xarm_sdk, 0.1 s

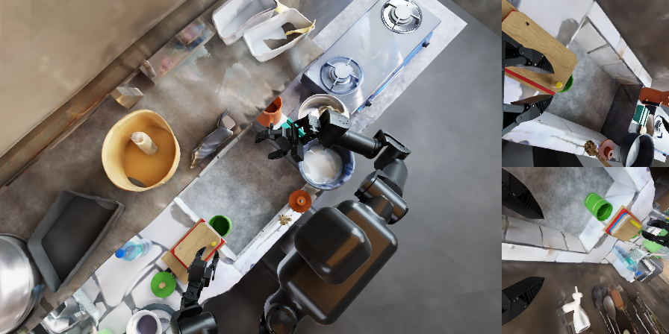R 418 -125 346, 39 75 -53, 71 12 70, 94. L 276 301 280, 31 -56 -77, -88 -48 0, 39. Camera 245 97 1472, 13 -13 -98, -71 -70 0
right.set_servo_cartesian([417.9, -125.0, 346.1, 127.2, -29.1, 132.3])
right.set_gripper_position(850)
left.set_servo_cartesian([276.1, 300.7, 279.6, 179.9, -39.9, -61.3])
left.set_gripper_position(355)

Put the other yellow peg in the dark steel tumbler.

right.set_servo_cartesian([417.8, -125.0, 345.9, 127.4, -29.1, 132.2])
left.set_servo_cartesian([279.0, 293.9, 269.4, 179.9, -39.9, -61.2])
left.set_gripper_position(362)
